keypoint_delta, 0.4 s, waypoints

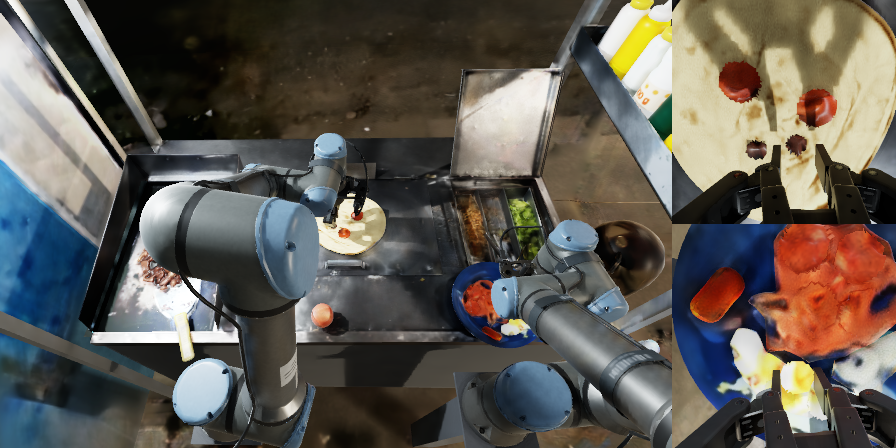R 456 925 338, -2 99 -13, 5 13 99, 30. L -28 913 621, 0 100 0, -22 0 -98, 31. Camera 1181, -2 83 55, 100 2 0

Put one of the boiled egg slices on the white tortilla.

R500499500500500504500499496 L500495501501499504499499495
